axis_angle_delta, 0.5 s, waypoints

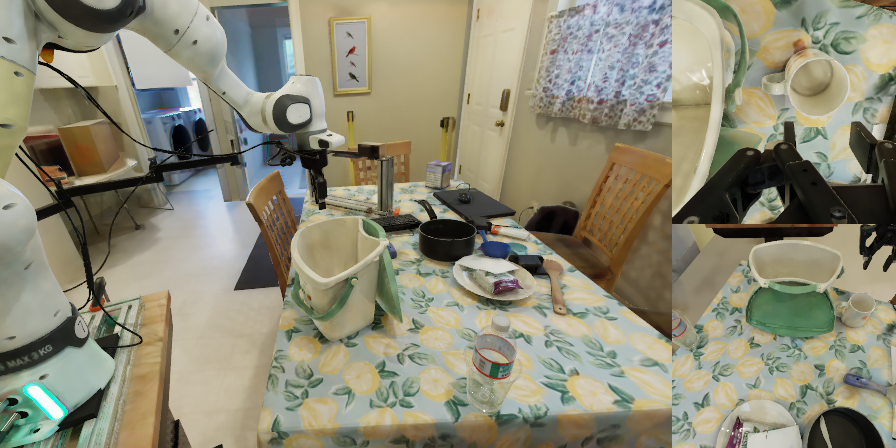R 590 290 242, 4 0 -100, 16 99 0, 42. Camera 313 -523 577, 33 84 -43, 92 -40 -6

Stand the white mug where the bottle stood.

position: 1.0 4.8 -6.8; rotation: 0.10 0.89 -0.45 2.3; gripper: 4.2
